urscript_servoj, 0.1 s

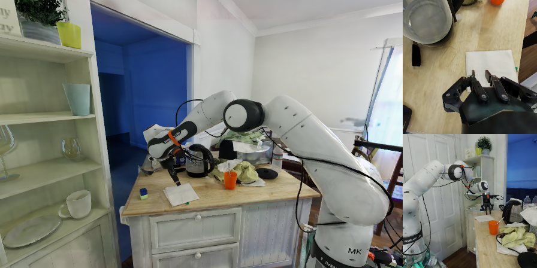R joints -6 48 8 -74 -26 107 -43, 685 -85 48, -21 -33 -92, -82 58 -1, 35. Camera 98 534 511, 56 -80 -22, -82 -57 1
servoj([-0.1058, 0.8379, 0.1398, -1.2847, -0.4509, 1.8615, -0.7535])
rq_move(152)

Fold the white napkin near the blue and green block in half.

servoj([-0.0925, 0.9093, 0.1314, -1.1721, -0.4675, 1.8122, -0.8036])
